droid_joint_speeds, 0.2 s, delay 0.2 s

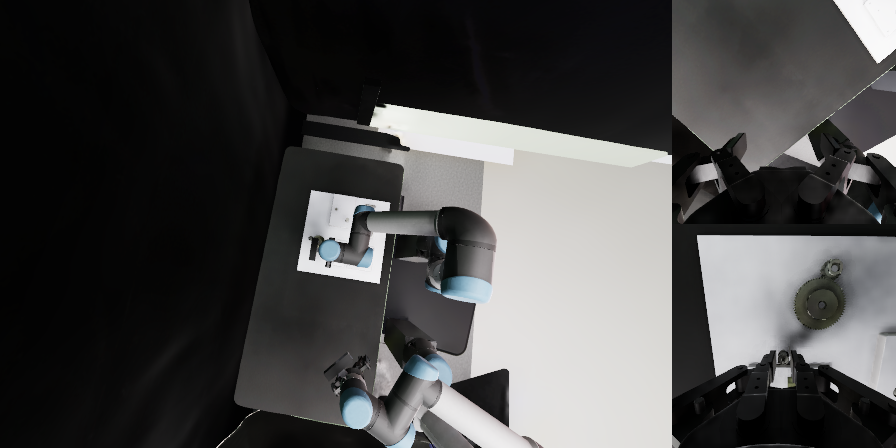R joints -182 -77 124 -137 -90 -3, 464 -129 45, 0 0 -100, 2 -100 0, 18. L joints -205 -117 117 -89 -89 17, 326 253 293, -1 2 -100, -67 -74 -1, 85. Camera 434 -82 1293, 2 -14 -99, -99 -16 0

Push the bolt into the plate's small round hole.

[-0.29, -0.13, 0.01, 0.12, 0.00, -0.29, 0.68, 0.00, 0.00, 0.00, 0.00, 0.00, 0.00, 0.00]
